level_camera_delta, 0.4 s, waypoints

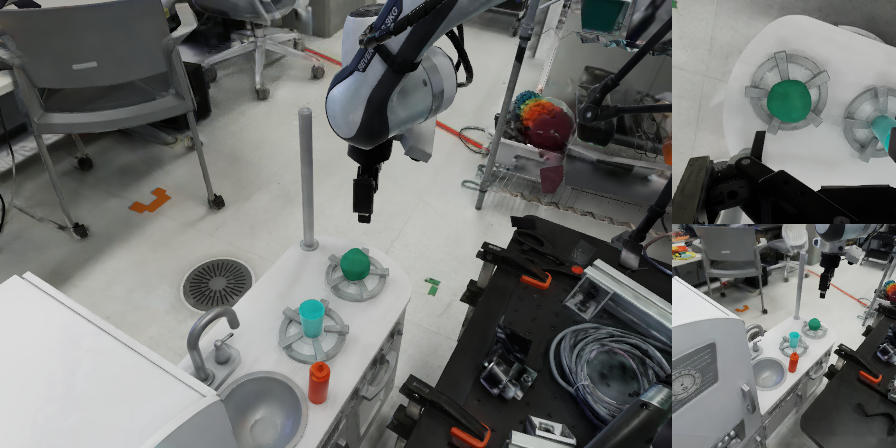R 59 576 663, 3 100 -1, -20 0 -98, 88. Camera 808, 0 68 73, 100 0 0

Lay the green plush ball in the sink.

R481631526500499503500
